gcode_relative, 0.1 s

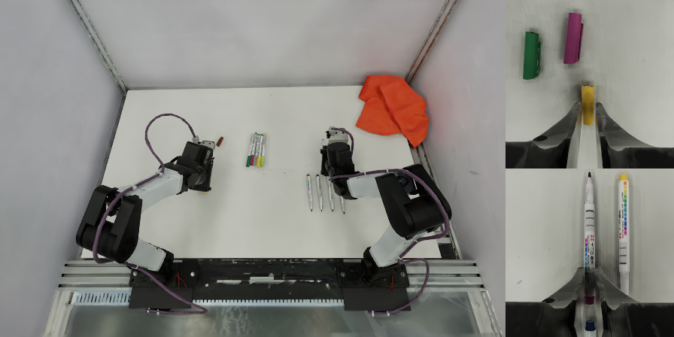R 379 -217 22, 83 0 -56, 1 -100 0, 10. L 292 204 27, 49 -10 -86, -18 -98 2, 10. Camera -165 10 949, 49 3 -87, 1 -100 -3

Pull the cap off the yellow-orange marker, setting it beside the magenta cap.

T1 G91 G1 X0.0 Y0.0 Z0.0 A0.0 B0.0 C0.0 S21.8
T2 G91 G1 X0.0 Y0.0 Z0.0 A-0.1 B-0.2 C0.0 S21.5
